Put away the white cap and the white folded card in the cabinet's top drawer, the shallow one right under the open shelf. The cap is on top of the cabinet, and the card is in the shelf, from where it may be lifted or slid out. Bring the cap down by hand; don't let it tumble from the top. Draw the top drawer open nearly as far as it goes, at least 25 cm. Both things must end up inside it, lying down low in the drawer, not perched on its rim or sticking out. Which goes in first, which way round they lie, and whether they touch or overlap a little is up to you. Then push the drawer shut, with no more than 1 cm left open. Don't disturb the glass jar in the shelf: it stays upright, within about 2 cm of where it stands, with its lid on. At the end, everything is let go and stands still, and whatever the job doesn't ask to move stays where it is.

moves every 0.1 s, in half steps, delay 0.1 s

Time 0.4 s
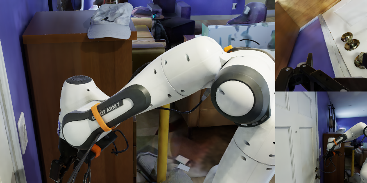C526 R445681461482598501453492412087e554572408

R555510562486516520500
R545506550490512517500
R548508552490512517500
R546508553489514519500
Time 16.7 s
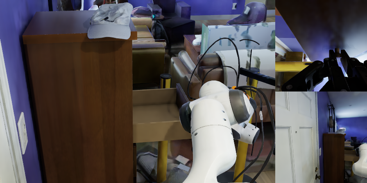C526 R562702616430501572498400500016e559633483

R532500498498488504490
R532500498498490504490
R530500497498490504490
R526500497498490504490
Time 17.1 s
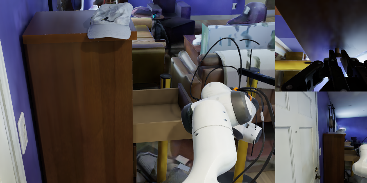C526 R564702616430501571499400500016e560634483

R526500497498490504490
R526500497498492504490
R526500497498492504490
R526500497498492504490
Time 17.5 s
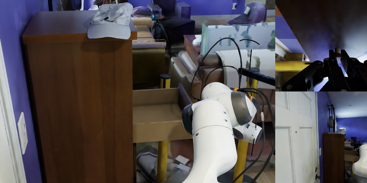C526 R564702616429501571499400500016e560635483

R526500497498492504490
R526500497498492504490
R526500497498492504490
R526500497498492504524
R526500497498492504524
R526500497498492504524
R525500499498492504522
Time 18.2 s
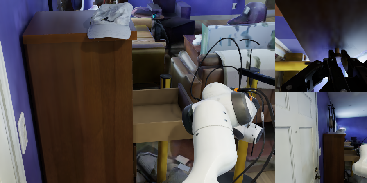C526 R564702616429501570499400500017e561635483

R508504502499492502513
R488506507500492500500
R473504509501494498500
R473498509
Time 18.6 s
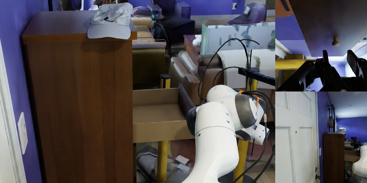C526 R570703615428500569501400501040e564637483

R483496507
R496496505
R504498500
R510500498
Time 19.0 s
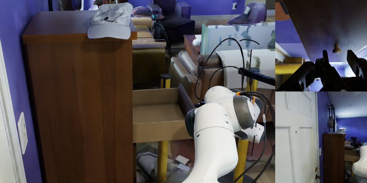C526 R566702616426499567501400500040e563639484

R507502499
R523488480502508501500
R539474461503512504500
R539470461505512504500
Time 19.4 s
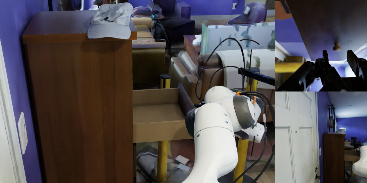C526 R568703615427500568500400500040e563638484

R529428445513524506500
R514392434523534509500
R493364417526540510500
R471348402525540512500
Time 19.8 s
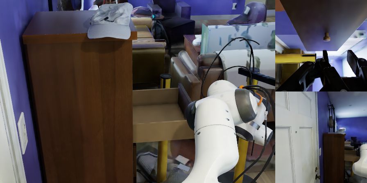C526 R575696611434497575502400497040e562629481

R463384416518528509500
R451388408514522507500
R446388405511518505500
R437380399512512503500
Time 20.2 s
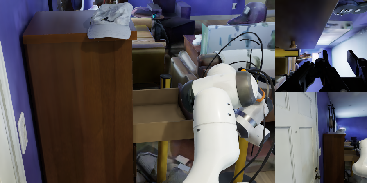C526 R572679602442488581505401489040e557610473

R428370395510508503500
R443402415506506501500
R438404413505502498500
R431404407504498495500
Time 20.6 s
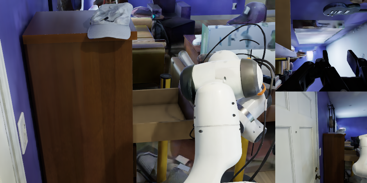C526 R565665593445483582507401485040e555596463

R421396400505494494500
R413384394505490494500
R410378391505490494500
R433410413504494495500
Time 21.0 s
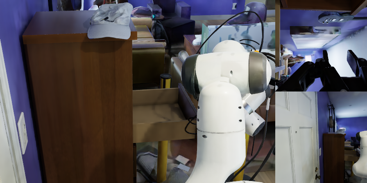C526 R557652583441483579507402484040e553585449

R434412411504492497500
R429412408504490497500
R419402401504488497500
R408390396504488497500
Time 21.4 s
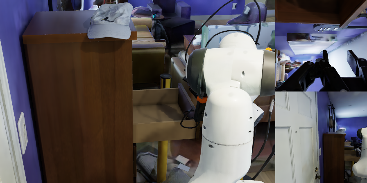C526 R548638573437483576506402483040e554578434

R402384391503488499500
R424416413501492498500
R421420411501494498500
R415424408501496498500
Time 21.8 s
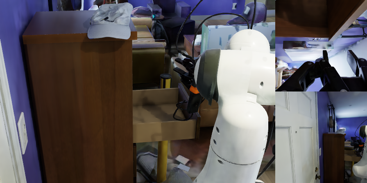C526 R536623563433483572506402482040e556573415

R399418401502496496500
R387410393
R395418399504500497500
R407428407
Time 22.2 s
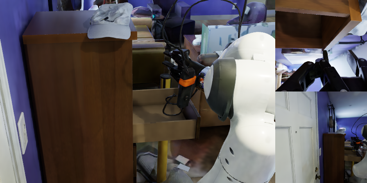C526 R522611552431484571504402482040e559573398

R416442416504504500500
R440464436
R440470440503506499500
R436472443504508497500
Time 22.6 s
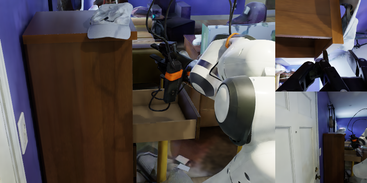C526 R511601542432483571505402481040e561575385

R424468437504510495500
R436476445507508495500
R435474442507508495500
R436474443507510495500
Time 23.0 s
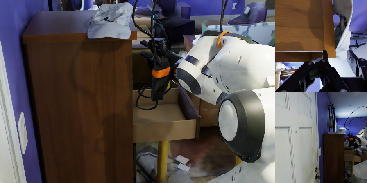C526 R502597536434483574505402482040e561577379

R430474442508510493500
R439478446506508492500
R447480453506508492505
R456482461506508492505
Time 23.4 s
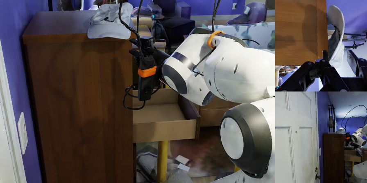C526 R494593531437483576504402481040e560579374

R458482467508508493500
R463484471506508492500
R469486476506506492500
R476488482505506494500
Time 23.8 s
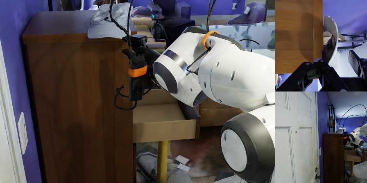C526 R487590526439483577503402480045e559580371

R479490483505506494500
R481492484505508494500e470508479
R483492485506508492500e465508476
R483492485506508492500
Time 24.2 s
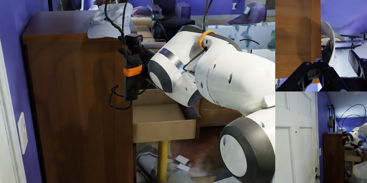C526 R485589524439482577503402480045e559581370

R488494488505506494500
R493496492505504494500
R498498495503504495500
R500498496503504495500e482506487
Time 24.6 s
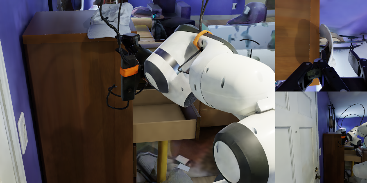C526 R483588523440482578502402479045e556581368

R498498495503504495500e482506487
R498500495503504495500
R496500494
R497500496
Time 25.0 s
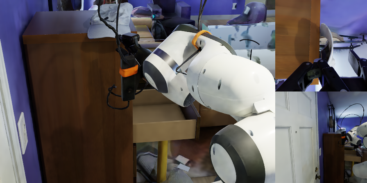C526 R482588523441483579500402478045e554582367

hold
hold
hold
hold
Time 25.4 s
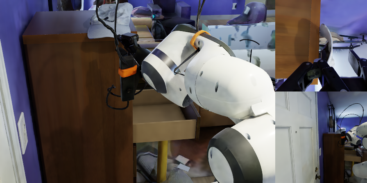C526 R482588522441483579499402478045e553582367

hold
R489496528
R478492556
R476492559
R467494573
R460496579502498501500e458466579
R457494577502498501495e458470578
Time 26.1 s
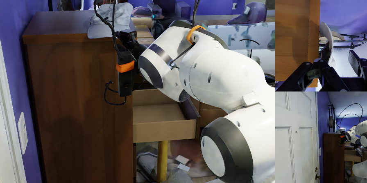C526 R481587527442483579499402479045e551580370

R457492572502498501495
R468494553502498501493
R478494536
R487496523
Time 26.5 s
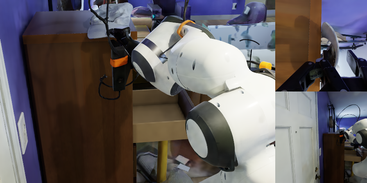C526 R476586536442483579500402480037e546576379

R491496514
R493496510
R494498508
R497500507
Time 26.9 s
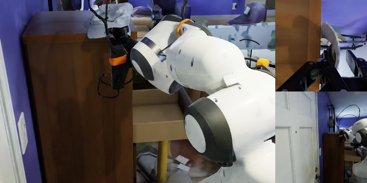C526 R475585537441483579500402479036e545576381

R498500504
hold
hold
R501498498500500500494
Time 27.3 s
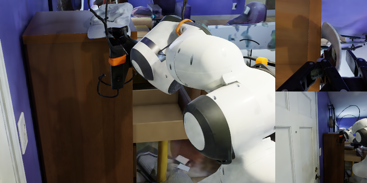C526 R474586538441482579500402478036e545575382

R501500498500500500494
R501500498500500500495
hold
hold
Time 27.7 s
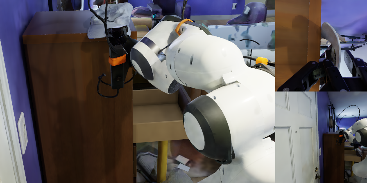C526 R474585538441482579500402478030e545575382

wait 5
R501500498500500500470
R501500498500500500470
R501500498500500500474
R501500498500500500483
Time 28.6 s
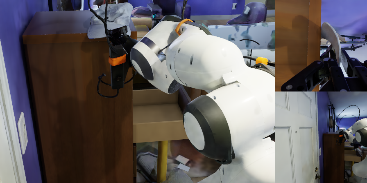C526 R474585538441481579501403477014e545575382

R503510499499502497488
R504522500497502496490
R504524502495502496491
R504524502495502496491
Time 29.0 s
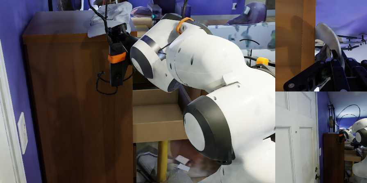C526 R474582538441480578502403476008e545575382

R504524502
R504524502
R504524502
R504524502
R508506502
R510486503
R514468502495502496491
R516452503
R513458502
R505466498e499502497
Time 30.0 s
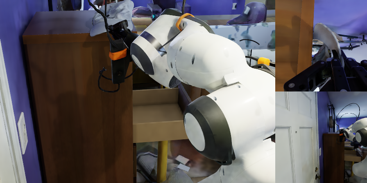C526 R476580538442482579498403477007e545576382

R497470496e497502496
R494474495
R495474496
R495474496
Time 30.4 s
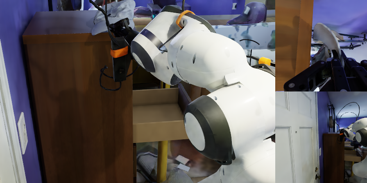C526 R476579539442483580498403477007e545576382

R495476496
R497484496
R499492497
hold
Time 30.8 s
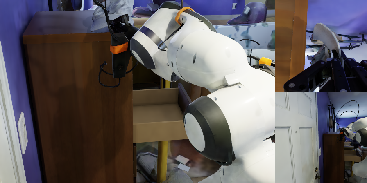C526 R476576538441482579500403478007e545576382

hold
hold
hold
hold
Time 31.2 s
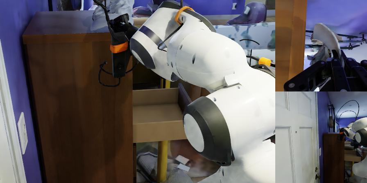C526 R476576538441482579500402478007e545576381

hold
R521502521502500505492
R542502542504500511492
R562500561507500517492
R555502557507500514492
R556506564507500517492
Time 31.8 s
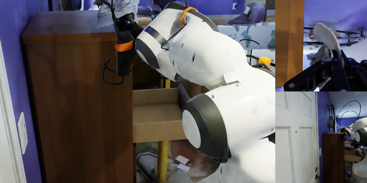C526 R482575543443479579503403477007e545575383

R555502566507500517492
R562498570508498520492
R553498561507500517492
R556498564507500519492
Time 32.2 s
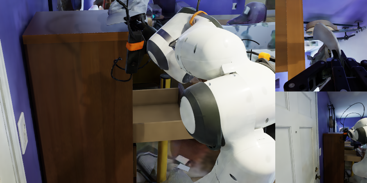C526 R490576551445473579510404474007e545574389

R555496566508500520492
R562490574510500520492
R552492567509500518492
R557496571507500519492
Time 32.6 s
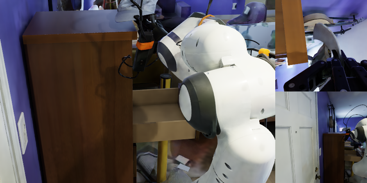C526 R498576557447468578516405472007e545573394

R558498574507500519492
R566500580506500520492
R555500571506500516492
R554508572503498517492
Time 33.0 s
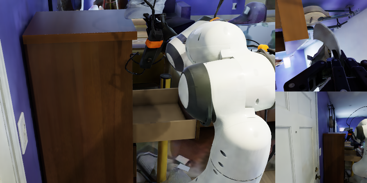C526 R506576566450462578523407470007e546572402

R554516572501496516492
R559522577501496516492
R550520566502496514492
R543536563497492510492
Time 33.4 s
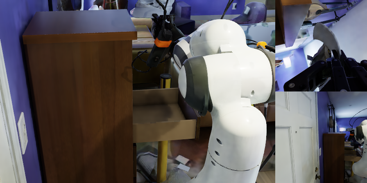C526 R516579576453459578531410471007e547572412

R538552560492488507492
R539564558488486507492
R530552548490488506492
R520560541488486503492
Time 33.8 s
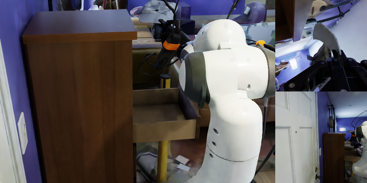C526 R522587583451462578536409478007e549573420

R510570534484484497492
R506582529480480495492
R507564523487484496492
R504568524487484494492
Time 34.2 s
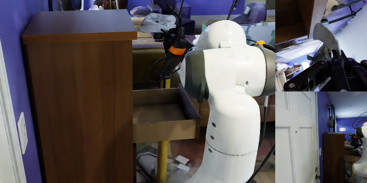C526 R524598586444471578535407491007e550575425

R500574522486480491492
R498586523484478488492
R497594525483476485492
R496596527484474483492
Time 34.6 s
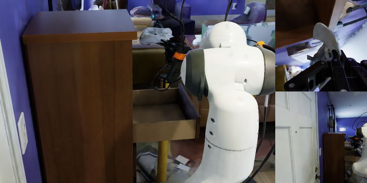C526 R524608587437481575531405501007e551576429

R494590526486476482492
R492592525487474481492
R491592524487474481492
R489584523489474481492
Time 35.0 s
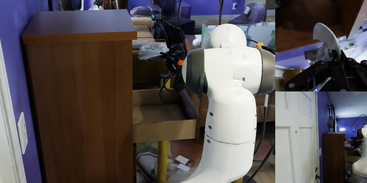C526 R524624589426497568518403515007e553579437

R489586523489474481492
R486590524488474479492
R487584523490474480492e494540568
R485588522491476482492e491542569
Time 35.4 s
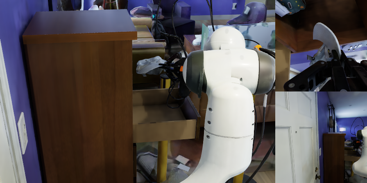C526 R523638591420512558504403524007e554583445

R483594521491476482492
R480594519491478482492
R481598517493480486492
R481598516494484488492
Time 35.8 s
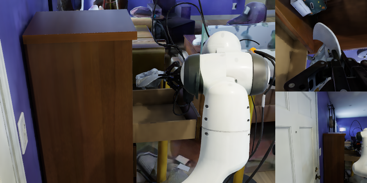C526 R523651592416523550492405530007e554588452

R482580514497486492492
R484584510500488496492
R485586508504490497492
R488596507505492498492
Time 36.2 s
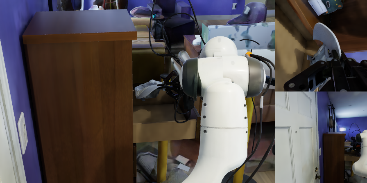C526 R522663593415528545487407534007e554592458

R488602506507494499492
R488572507507494499492
R487540509508496502492
R493524501504488491514
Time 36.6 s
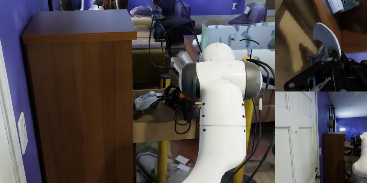C526 R522677593415530543485408535007e555597463

R501526489500480478500
R505538480493474468507
R505546476487470463500
R501550474483470461504
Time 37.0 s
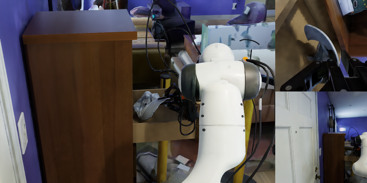C526 R524680591416540537472410535017e554598464

R499556475483470461508
R495558478481470460512
R494560480481470460506
R493562483481468460511
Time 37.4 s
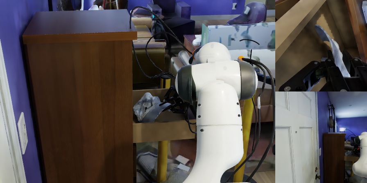C526 R526686586423560522450422537027e552599465

R492562485481468460507
R490564484480468459511
R489564486480470459507
R501540489482474467508
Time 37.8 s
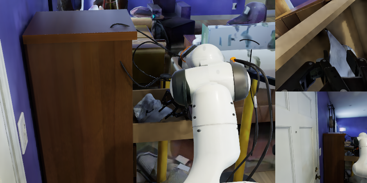C526 R527694583435576505430437535040e549602468

R513514495487480476500
R528484498492486485505
R538466498495490493500
R526472497497492496500
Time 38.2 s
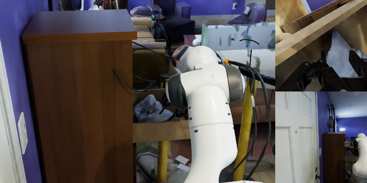C526 R529696582444583497421448533046e547606471

R509486495496494498500
R495500493496494500500
R487508489496494500500
R485508490496494500500
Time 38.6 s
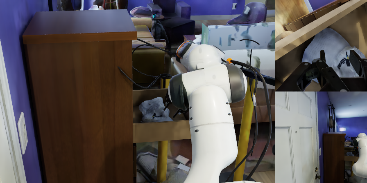C526 R534691583445584497420449533048e548606471

R486510491496494500500
R487508494498494499500
R492508498
R496506500
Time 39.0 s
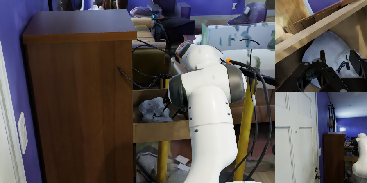C526 R533692582445583494420449532048e548606471

hold
hold
hold
hold
